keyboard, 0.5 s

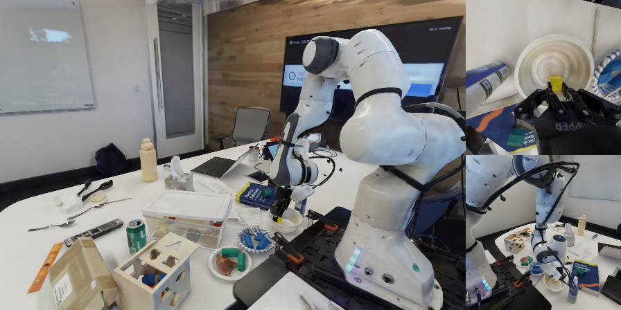R 222 593 863, -10 99 1, -71 -6 -70, 29. Camera 633, 1 33 94, 100 -4 0

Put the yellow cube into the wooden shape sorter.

> d1 r24 x29
